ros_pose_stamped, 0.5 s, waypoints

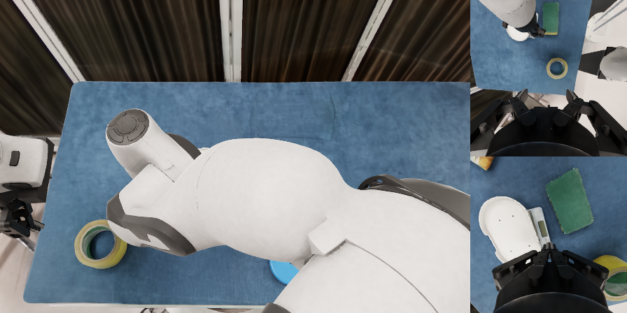R 433 159 40, 0 -1 -100, -94 34 0, 1. L 346 339 243, 0 1 -100, -100 -9 0, 85. Camera 184 -13 848, 39 1 -92, 3 -100 0
right_pose: {position: {x: 0.4331, y: 0.1594, z: 0.0404}, orientation: {x: 0.576, y: -0.818, z: 0.002, w: 0.004}}
right_gripper: {position: 0.0014}
left_pose: {position: {x: 0.3465, y: 0.3387, z: 0.2425}, orientation: {x: -0.740, y: 0.673, z: 0.002, w: 0.003}}
left_gripper: {position: 0.0849}

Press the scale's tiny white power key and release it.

right_pose: {position: {x: 0.4378, y: 0.1638, z: 0.0243}, orientation: {x: 0.572, y: -0.820, z: 0.004, w: 0.001}}
right_gripper: {position: 0.0000}
left_pose: {position: {x: 0.3466, y: 0.3387, z: 0.2424}, orientation: {x: -0.740, y: 0.673, z: 0.002, w: 0.003}}
